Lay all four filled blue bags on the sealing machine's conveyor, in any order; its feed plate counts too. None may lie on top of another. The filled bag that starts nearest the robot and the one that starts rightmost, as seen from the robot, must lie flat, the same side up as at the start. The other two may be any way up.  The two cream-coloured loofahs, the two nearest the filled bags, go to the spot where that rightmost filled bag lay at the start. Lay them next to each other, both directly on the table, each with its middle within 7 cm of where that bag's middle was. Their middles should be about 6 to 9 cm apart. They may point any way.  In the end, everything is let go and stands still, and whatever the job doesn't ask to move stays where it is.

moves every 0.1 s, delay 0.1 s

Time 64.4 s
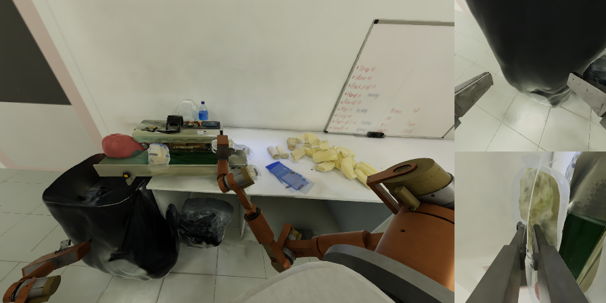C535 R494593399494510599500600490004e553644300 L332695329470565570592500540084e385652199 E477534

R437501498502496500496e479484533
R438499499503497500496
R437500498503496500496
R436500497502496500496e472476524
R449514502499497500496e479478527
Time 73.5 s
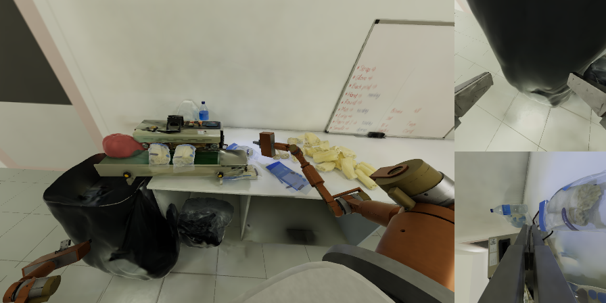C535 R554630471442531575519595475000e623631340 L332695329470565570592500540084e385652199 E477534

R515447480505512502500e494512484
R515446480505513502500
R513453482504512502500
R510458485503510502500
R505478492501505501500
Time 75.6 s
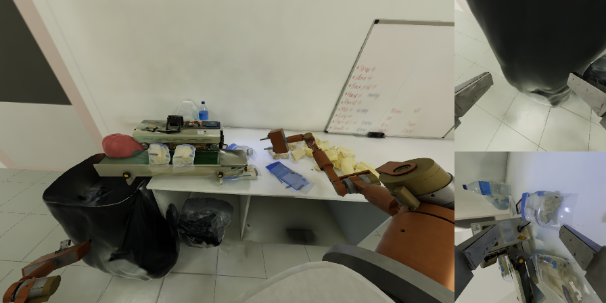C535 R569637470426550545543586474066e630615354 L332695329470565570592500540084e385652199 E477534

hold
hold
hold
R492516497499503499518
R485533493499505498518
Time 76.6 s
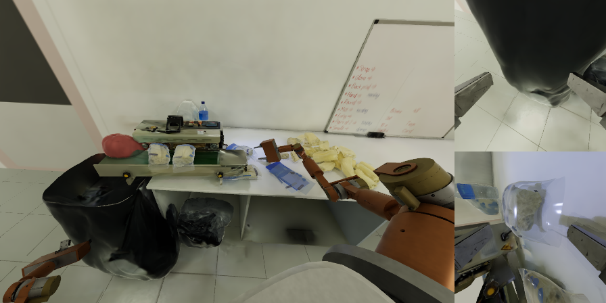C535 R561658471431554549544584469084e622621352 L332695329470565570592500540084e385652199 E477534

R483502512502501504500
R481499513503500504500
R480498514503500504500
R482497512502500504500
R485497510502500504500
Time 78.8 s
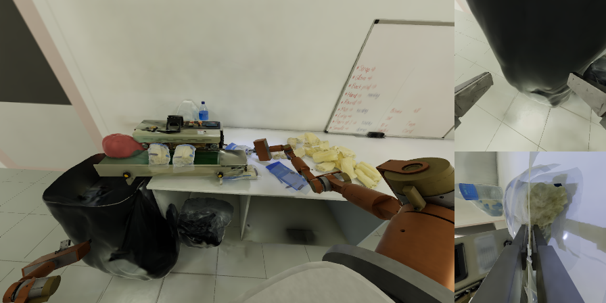C535 R549660480429549551540587471002e609618359 L332695329470565570592500540084e385652199 E477534

hold
hold
hold
R510489493503500505498
R519478486507500509498
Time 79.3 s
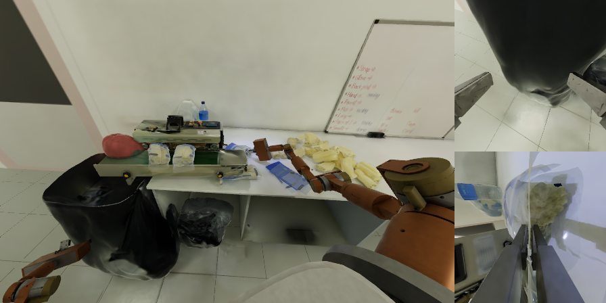C535 R549659480429548551539588472002e610619358 L332695328469565570592500540084e385652199 E477534

R521467483507504508498
R518458481506509507498
R513451481505512504498
R511449481504513503498
R509446482505513502498
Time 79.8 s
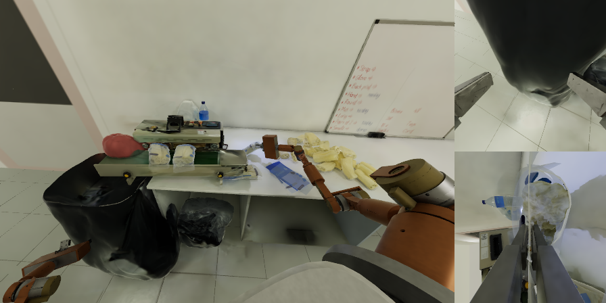C535 R558637471432533566524594477002e623629342 L332695329470565570592500540084e385652199 E477534

R509445482505514502498
R509445482505514502498e504507484
R509445483505514502498e492509489
R508451485504512503498
R507458487503510502498
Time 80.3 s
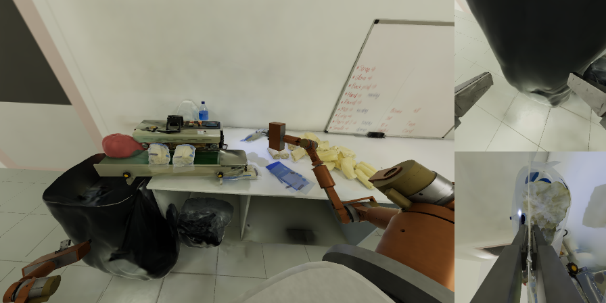C535 R563607462451524584512597480002e627632334 L332695329470565570592500540084e385652199 E477534

R504478493502506501498
R500494498
hold
hold
hold
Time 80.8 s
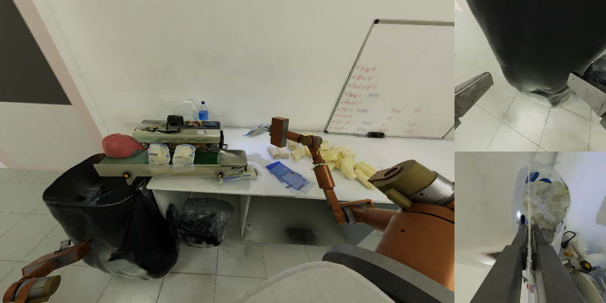C535 R564599459457521588509598481002e624634333 L332695329470565570592500540084e385652199 E477534

hold
hold
R491496484499503500498
R481492468499505499498
R472489457499507499498
R469487450498508499498
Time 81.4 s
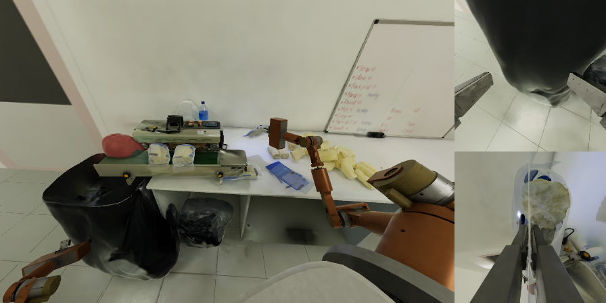C535 R560597450463523590509597479002e617638330 L332695329470565570592500540084e385652199 E477534

R467486448498508499498
R467486449498509500498e439513488
R463490449500510501498e431513478
R461493451502511501498
R458497454504513500498
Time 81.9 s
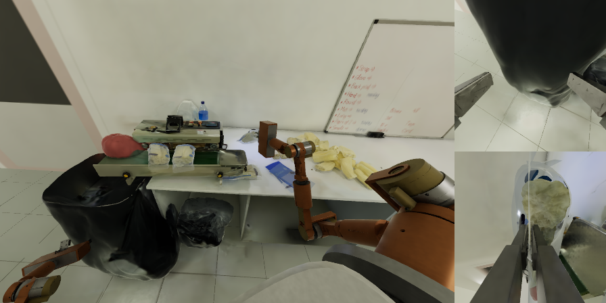C535 R542591423480525595505597476002e587645321 L332695329470565570592500540084e385652199 E477534

R455500456505515501498
R449502461506509501498
R445502467506503500498
R442503475506502500498e482498490
R440503481507501500498e485495505
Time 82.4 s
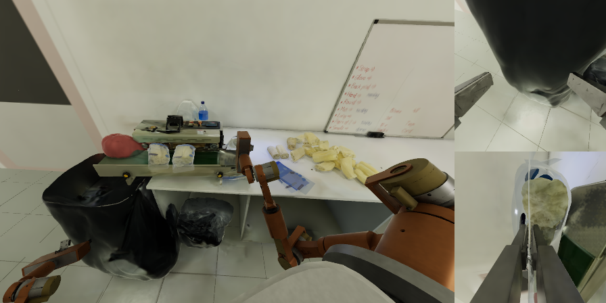C535 R516592402497515599500599485002e561647301 L332695329470565570592500540084e385652199 E477534

R440502490507503499498
R439504496505505499498
R451518504501503500498e479487522
R467532512497502500498e494491530
R486536517493502499498
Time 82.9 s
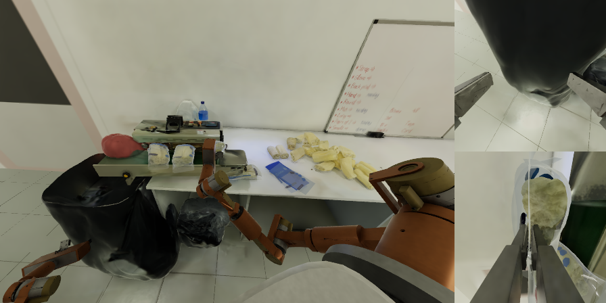C535 R486598400503508600499600492002e549642306 L332695329470565570592500540084e385652199 E477534

R497536516491500500498
R501533512485500501498e502496517
R501531508480500500498e495490523
R500522507482500501498
R500521505484500501498
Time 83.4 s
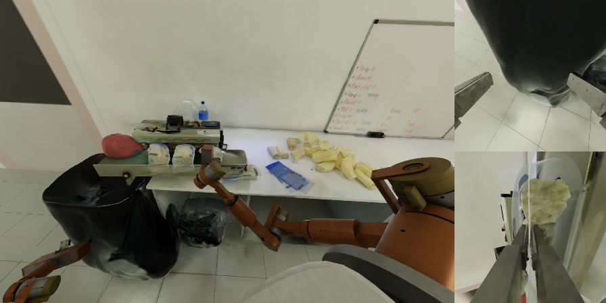C535 R484617406503534594499594466002e548639314 L332695329470565570592500540084e385652199 E477534

R500511503492500500498e498494513
Re503497512
hold
hold
hold
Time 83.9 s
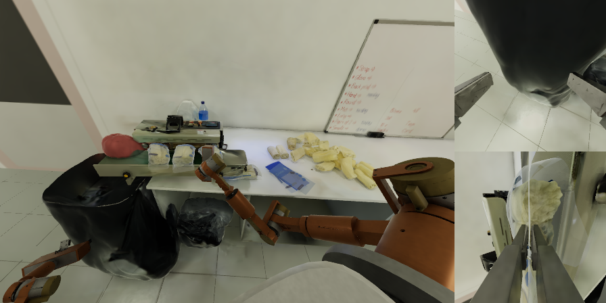C535 R484621408503544590498590456002e547637318 L332695329470565570592500540084e385652199 E477534

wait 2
R500500500500500500540
R500501500500500500540
R499499482500500500537e504501505
R499497465500500500516e504503500
R510494468500498500500
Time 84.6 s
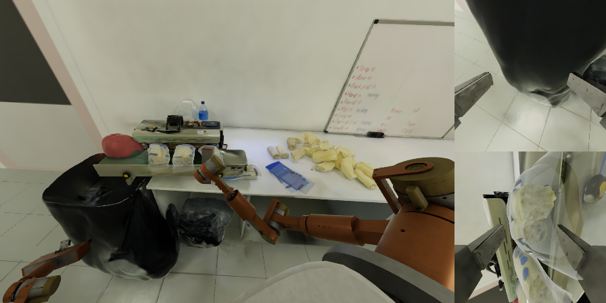C535 R484621402504544590498590456056e549638319 L332695329470565570592500540084e385652199 E477534

R522492476
R538491501500496500500e534509513
R550488524501494500500e549508526
R556488533501495500500
R555489533501495500500
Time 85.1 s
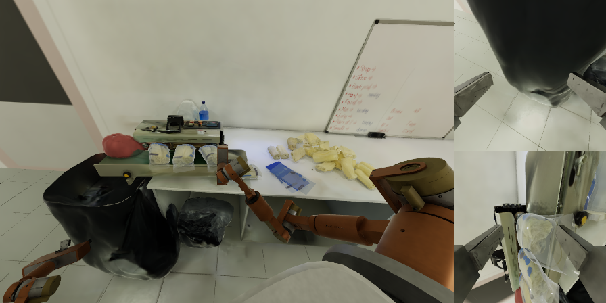C535 R502615401496543590501590457057e564642323 L332695329470565570592500540084e385652199 E477534

R552493534500489500500
R549496535499482499500e570501514
R548498537498480499500e577495512
R546502537497479499500
R546504535497478499500
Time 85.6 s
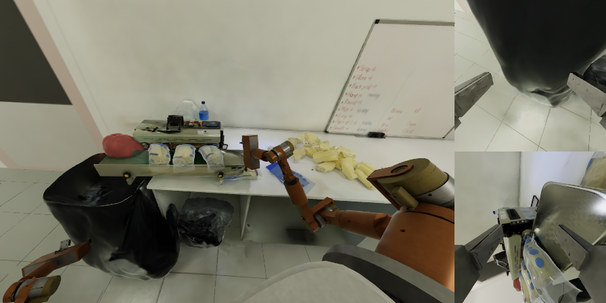C535 R527612420470545584515589458057e600640331 L332695329470565570592500540084e385652199 E477534

R547506533497478499500
R543511523498478499500
R538515514499478500500e557477491
R534520507498477500500e544481490
R531521502498478500500
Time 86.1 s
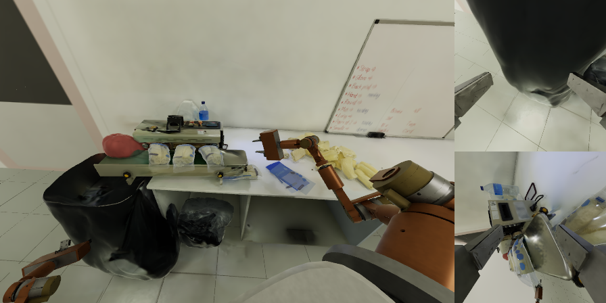C535 R548618432438549561536587467057e637628333 L332695329470565570592500540084e385652199 E477534

R530522499499478500500
R529524497499478500500
R529525496499478500500
R529524496499478500500
R525520497499481500500
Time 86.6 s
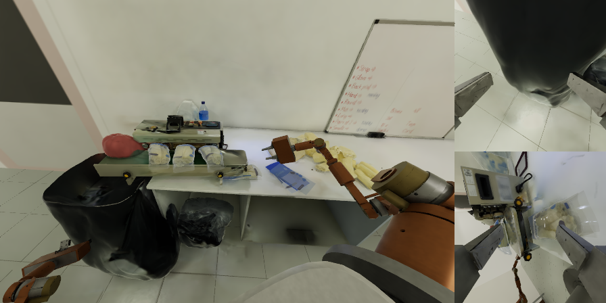C535 R564631431418550528548586485057e648620334 L332695329470565570592500540084e385652199 E477534

R521517498499483500500
R511508499499491501500
R502500501
hold
hold
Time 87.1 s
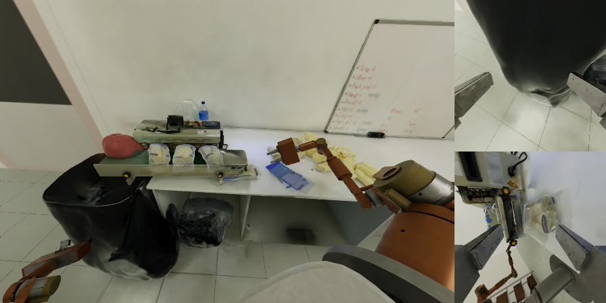C535 R571637430414550512550586493057e646617340 L332695329470565570592500540084e385652199 E477534

hold
R499515496500500499526
R499530493500500498526
R492540496499500497507
R486544500
R484534501
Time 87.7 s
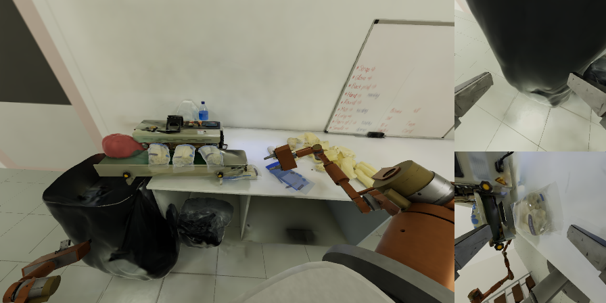C535 R569650429416553511552585493084e644620338 L332695329470565570592500540084e385652199 E477534

R484523502
R482511502500500501500
R480502502501500503500
R478499503501500505500
R476499503501500506500
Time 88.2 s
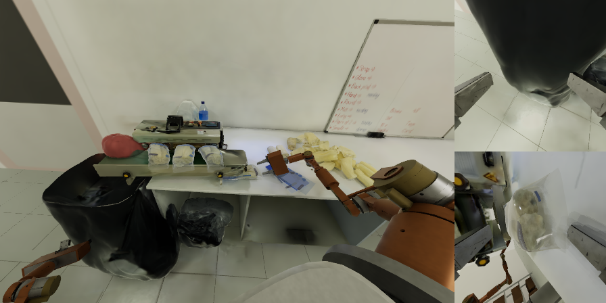C535 R559659430414550511550586493084e636625338 L332695329470565570592500540084e385652199 E477534

R479498503501500505500
R482498503500500504500
R490499501
R497500500
hold
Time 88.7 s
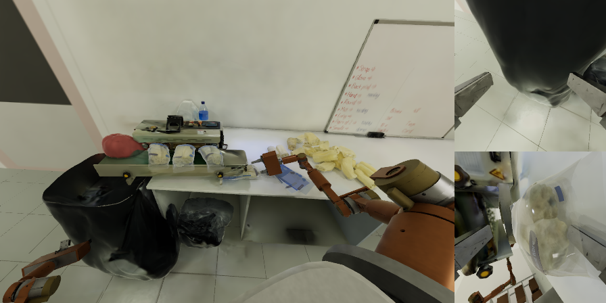C535 R551658431411544511544590493084e630628339 L332695329470565570592500540084e385652199 E477534

hold
hold
hold
hold
R500500500500500499460
R500501500500500498460
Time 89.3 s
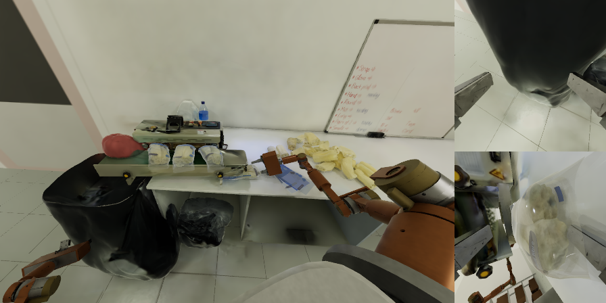C535 R551658431411544511544590494073e630628339 L332695329470565570592500540084e385652199 E477534

R500502500500500498460
R501502500500500498460
R500502500500500498470
R500502500499500498487
R500503499499500497500
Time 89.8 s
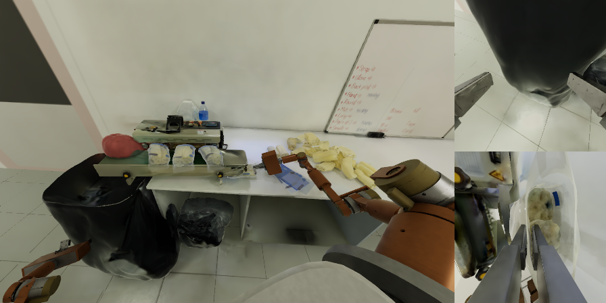C535 R550658431412546512546589494003e630627340 L332695329470565570592500540084e385652199 E477534

R500503500
R501503500500500498500
R501503500500500497497
R500502500
hold
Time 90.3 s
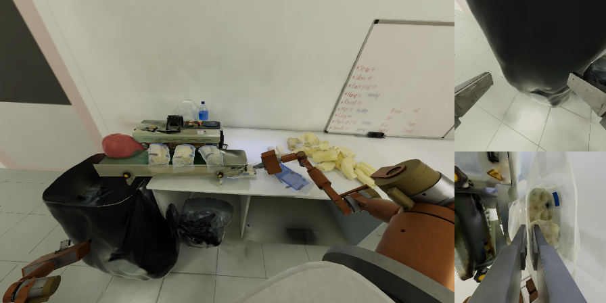C535 R550658431413548512548588495003e630627340 L332695329470565570592500540084e385652199 E477534

R501502500
R501502500
R517498497500500503497
R533493495500500507497
R541490494500500509497
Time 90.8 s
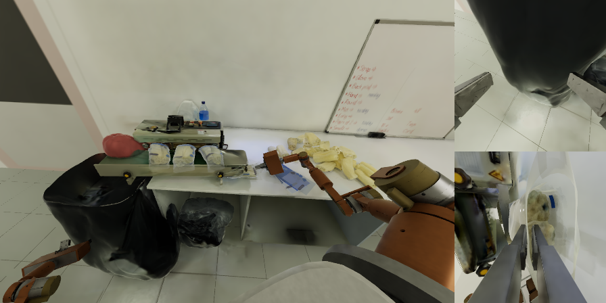C535 R555658430412546512545589495003e632627339 L332695329470565570592500540084e385652199 E477534

R543488494501500509497
R539475498501504509497
R535463501501507509497
R522452505502511506498
R510443509501515502498
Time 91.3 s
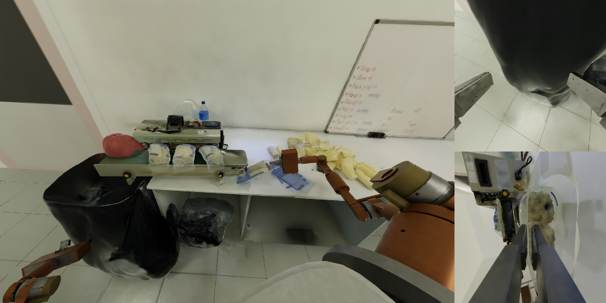C535 R575644429406530519529596494003e642625332 L332695329470565570592500540084e385652199 E477534

R507440509502515502498
R506441509502514502498
R505441509501514502498
R505439510502515502498e508495496
R505447509502513502498e505495500
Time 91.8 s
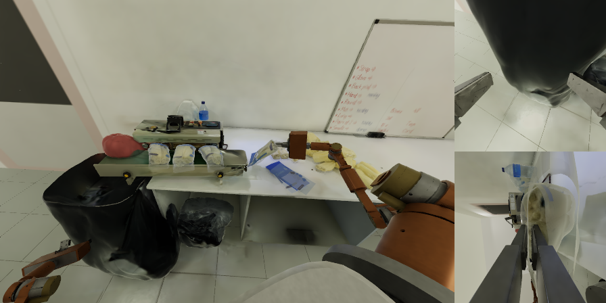C535 R579611435414524546521597489003e651623324 L332695329470565570592500540084e385652199 E477534

R504453508502511502498
R502475504501506500498
R500494500
hold
hold
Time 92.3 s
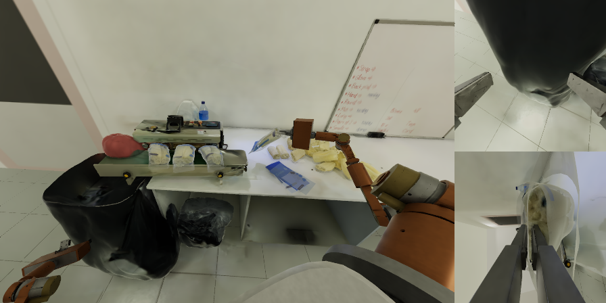C535 R580595438421520557517598488003e653621324 L332695329470565570592500540084e385652199 E477534

hold
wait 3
R486497495499507500498
R472494490499514500498
R463492485500519498498
R458490483499522498498
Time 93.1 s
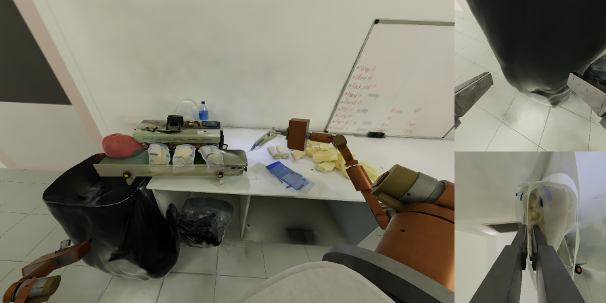C535 R572594435431522568515597483003e651623322 L332695329470565570592500540084e385652199 E477534

R456488482501522498498
R457487483501522498498
R456488483500522499498
R455489483500522499498
R450496479503520500498
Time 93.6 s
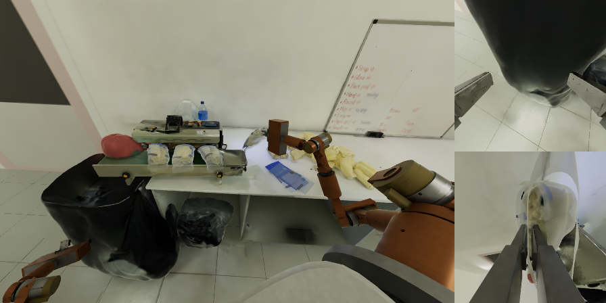C535 R550590426467526591509597475003e621636330 L332695329470565570592500540084e385652199 E477534

R445502476507518501498
R445513474509517502498e417524456
R447520474510516502498e429520444
R465535482502509500498
R483546491496502499498
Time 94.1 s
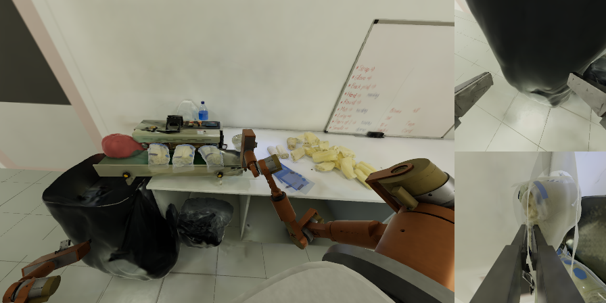C535 R524596414498514599500599486003e579647318 L332695328469565569592500540084e385652199 E477534

R496544497493501500498
R499539498490500500498
R500533499489500500498
R500530500489500500498e493501492
R500516500494500500498e495500494
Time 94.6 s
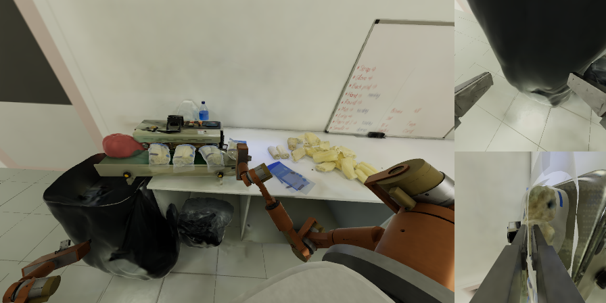C535 R522617413500529596500596471003e578649309 L332695329470565570592500540084e385652199 E477534

R500504499
hold
hold
hold
hold
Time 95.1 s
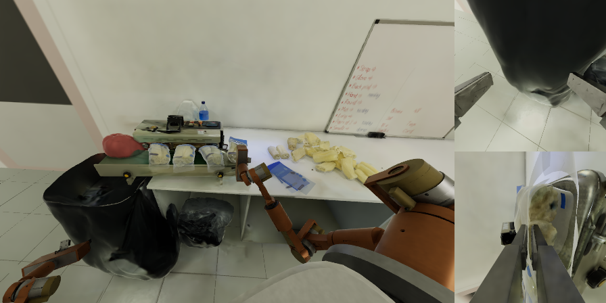C535 R522620413500532595500595468003e577649308 L332695329470565570592500540084e385652199 E477534

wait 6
R500500500500500500540
R500501500500500500540
R500499483500500500537
R500497466500500500516
R507495466498498497500
